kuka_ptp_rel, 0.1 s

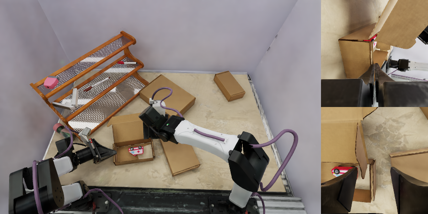R joints 55 104 78 -31 20 41, 284 36 104, 57 23 -79, 18 -97 -15, 59. L joints 26 74 10 6 71 -25, 201 218 59, 55 -78 -29, 5 -31 95, 0. Camera -89 -3 856, 56 1 -83, 3 -100 0

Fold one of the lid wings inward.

R: PTP_REL {A1 0.29, A2 1.82, A3 3.05, A4 -3.57, A5 0.93, A6 0.25}
R: GRIP(59.3)
